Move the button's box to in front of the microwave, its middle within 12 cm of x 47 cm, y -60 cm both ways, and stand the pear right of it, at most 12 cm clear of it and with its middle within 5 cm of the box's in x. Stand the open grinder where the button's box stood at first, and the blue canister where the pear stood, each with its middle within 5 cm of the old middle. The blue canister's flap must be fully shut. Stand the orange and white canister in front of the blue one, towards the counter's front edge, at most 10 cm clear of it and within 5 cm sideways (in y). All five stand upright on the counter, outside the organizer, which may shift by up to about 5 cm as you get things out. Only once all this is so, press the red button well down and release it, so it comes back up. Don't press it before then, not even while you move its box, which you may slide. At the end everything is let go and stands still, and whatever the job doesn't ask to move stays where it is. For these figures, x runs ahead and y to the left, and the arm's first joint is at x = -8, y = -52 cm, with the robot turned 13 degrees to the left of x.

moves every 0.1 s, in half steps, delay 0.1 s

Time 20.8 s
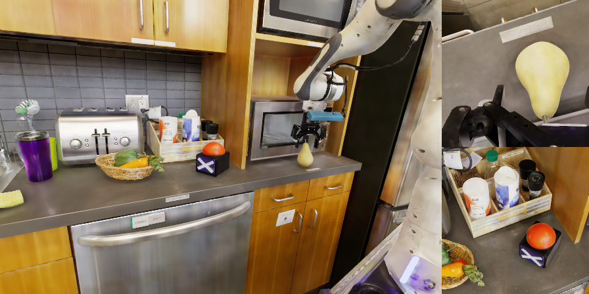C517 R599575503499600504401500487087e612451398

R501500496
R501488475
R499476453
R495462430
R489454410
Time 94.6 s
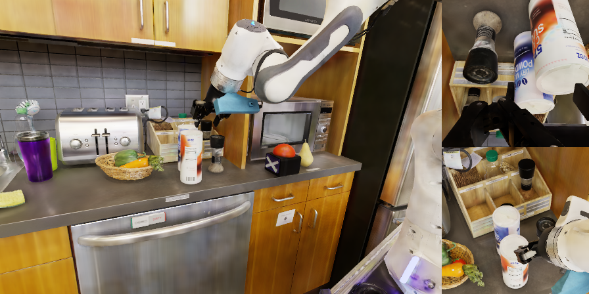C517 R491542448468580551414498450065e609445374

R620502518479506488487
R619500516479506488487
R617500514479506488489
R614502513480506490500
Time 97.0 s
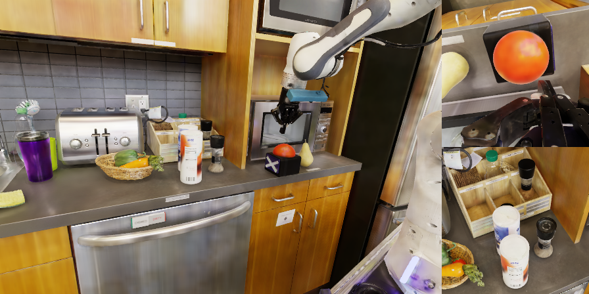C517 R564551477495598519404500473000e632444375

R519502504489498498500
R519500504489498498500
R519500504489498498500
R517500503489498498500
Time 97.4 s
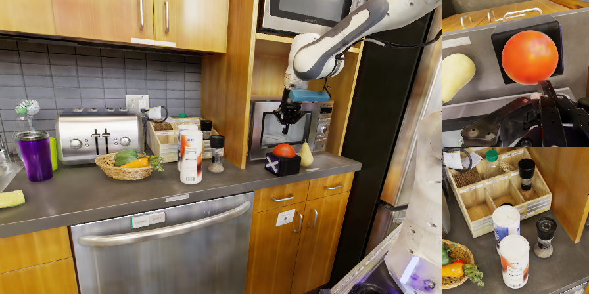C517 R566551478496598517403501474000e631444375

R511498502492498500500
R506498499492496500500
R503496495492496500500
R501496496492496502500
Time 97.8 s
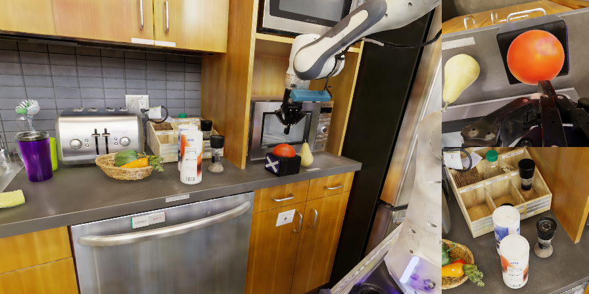C517 R568552479497599517403501475000e631444376

R501496496492496502500
R501496496492496502500
R502498498494496499500
hold
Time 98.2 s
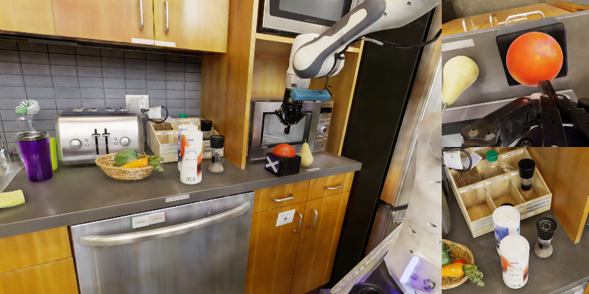C517 R568551479496599514403500474000e631444376

hold
hold
hold
hold
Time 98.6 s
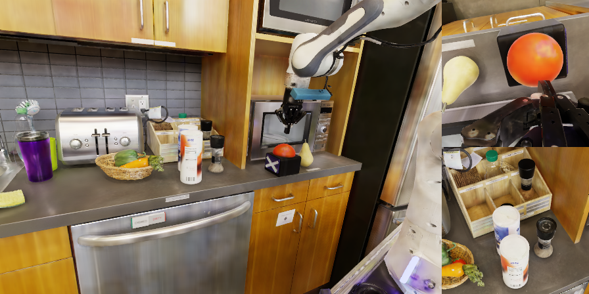C517 R568551479497599513404500473000e630444376

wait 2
R502518498
R501536496
R501542496
R502548498
R500546500
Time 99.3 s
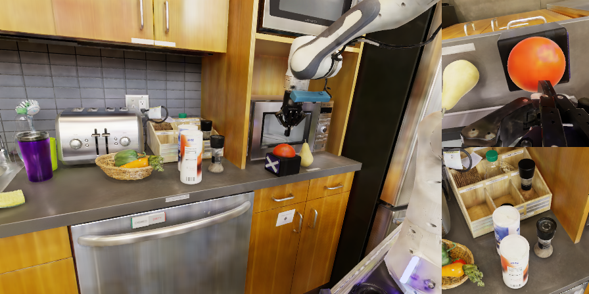C517 R569554478498599511404501473000e628444377

R500538502505500505500
R498534500505500505500
R498530500505500505500
R498528498503500506500
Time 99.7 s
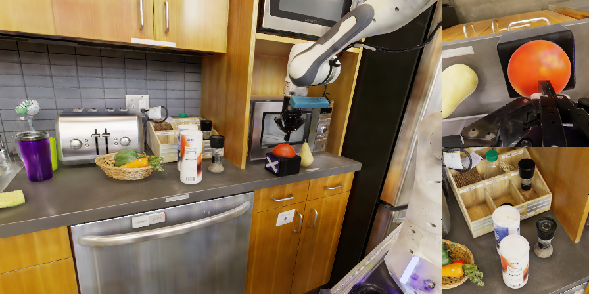C517 R569559478499599512404502473000e625444378

R498526500503500506500
R498528500503500506500
R498528500505500505500
R496522501505498503500
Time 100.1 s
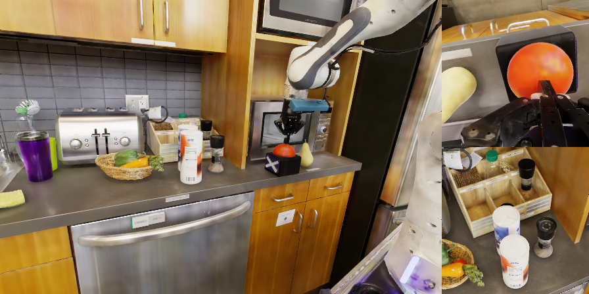C517 R569562478498599511404501474000e624444379

R496516499505498503500
R496512499505498505500
R496512499505500505500
R496512499
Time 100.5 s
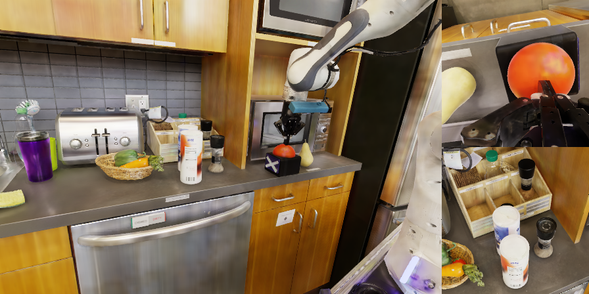C517 R569563478498599512404501473000e623444379

R497512496
R499512496
R499508496
R501508494
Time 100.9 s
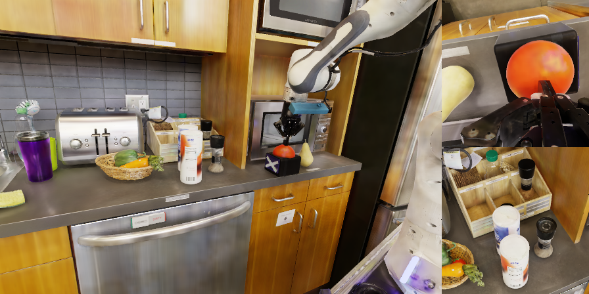C517 R568563479497599513404500473000e623444379

R501508494
R501508494
R501508494
R500508492
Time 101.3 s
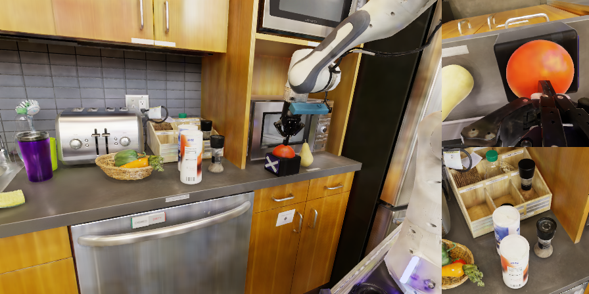C517 R568563479496599514404500473000e624444379

R502486491
R502464491
R506448487498500498517
R508434480498500498517
R512426477498500498533
R516424477500502498524
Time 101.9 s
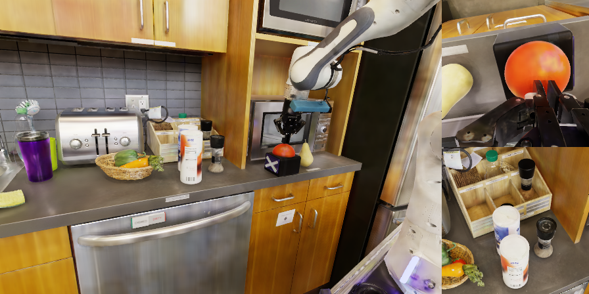C517 R568560478495599513404499472015e626444378

R518424478499502496534
R520426476499504496525
R520426476499504496535
R520428478501504496526
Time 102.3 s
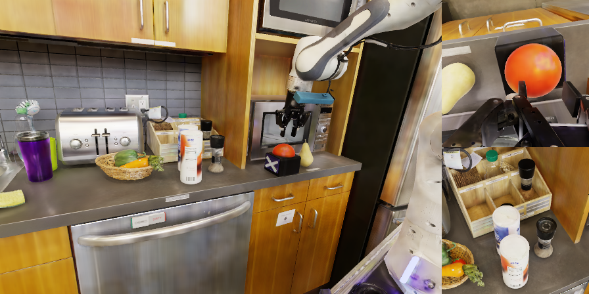C517 R569553475494599513404498471048e633444374

R522428479501504494534
R522430479501506494526
R522442486501506494518
R519456492501506494509
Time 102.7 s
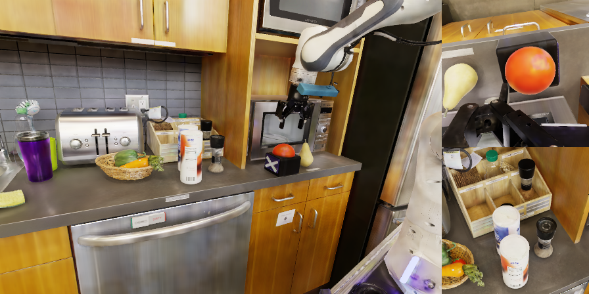C517 R569546472493599512404497471082e638444371

R518466497501506494500
R518474499502506491500
R516476499502506491500
R516476499502506491500
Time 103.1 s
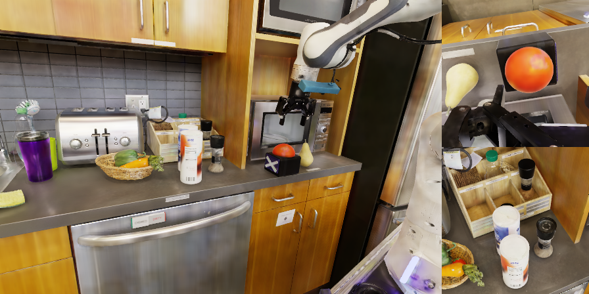C517 R570545472493599513404497471086e640445370

R512478500501504494500
R510482500
R506490501
hold
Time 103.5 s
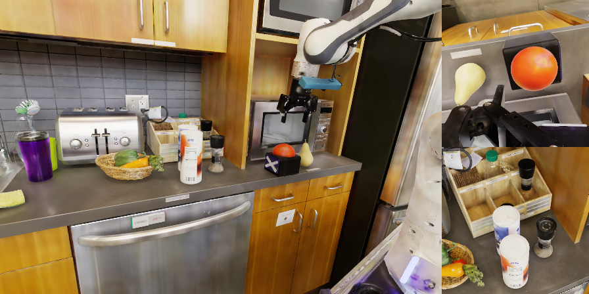C517 R572542471496599513404500473086e641445369

hold
R498504498
R498504500
R498504500
R498504500
R498504500
R498504500
R498504500
R498504500
R498504500
hold
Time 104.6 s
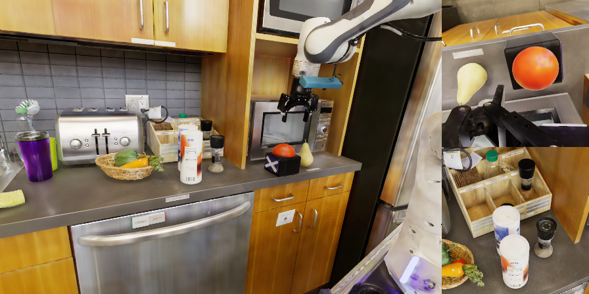C517 R572541471497599513404500473086e641445368

hold
hold
hold
hold
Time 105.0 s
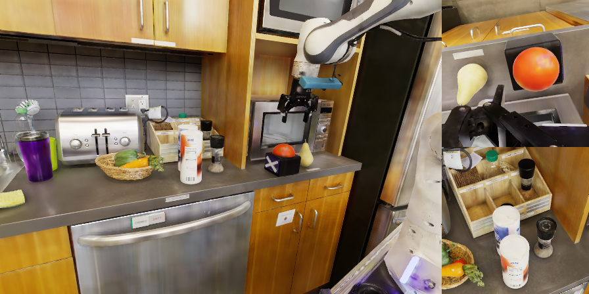C517 R572542471497599513404501473086e641445369

hold
hold
hold
hold
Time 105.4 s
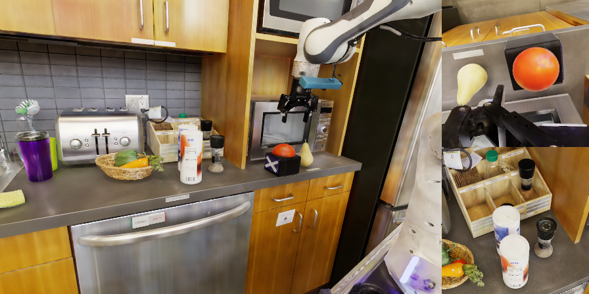C517 R572542471497599513404501473086e641445369

done
